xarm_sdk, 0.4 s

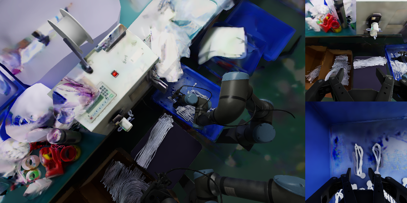R 529 -189 -258, 27 0 -96, 0 -100 0, 52. L 375 330 327, 49 0 -87, 1 -100 1, 87. Camera 477 189 1147, 14 -18 -97, -77 -64 0
right.set_servo_cartesian([529.0, -189.5, -258.1, 179.9, -15.5, 0.1])
right.set_gripper_position(509)
left.set_servo_cartesian([374.9, 329.8, 326.7, 179.6, -29.1, 0.8])
left.set_gripper_position(845)

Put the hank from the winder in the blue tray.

right.set_servo_cartesian([520.5, -188.4, -221.8, 179.9, -15.7, 0.7])
right.set_gripper_position(506)
